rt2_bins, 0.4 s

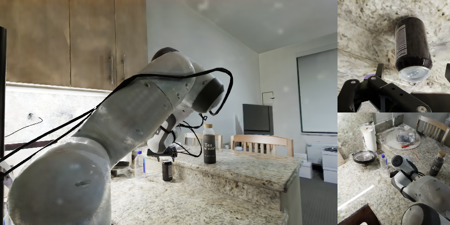R 608 403 300, 50 29 -82, -53 85 -2, 88. Camera -89 -318 567, 71 70 3, 70 -71 -4

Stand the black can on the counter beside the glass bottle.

0 135 132 117 128 128 128 1
